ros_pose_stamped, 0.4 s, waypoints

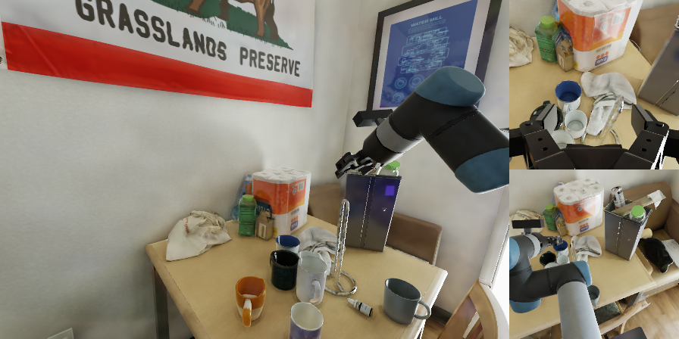R 473 22 426, 67 -37 -65, -40 -91 11, 72. Camera 196 585 540, 76 -61 -20, -62 -78 4
pose: {position: {x: 0.4733, y: 0.0218, z: 0.4256}, orientation: {x: 0.893, y: -0.163, z: 0.398, w: 0.132}}
gripper: {position: 0.0719}

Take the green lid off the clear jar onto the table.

pose: {position: {x: 0.3986, y: -0.0233, z: 0.4674}, orientation: {x: 0.818, y: -0.257, z: 0.491, w: 0.156}}
gripper: {position: 0.0723}
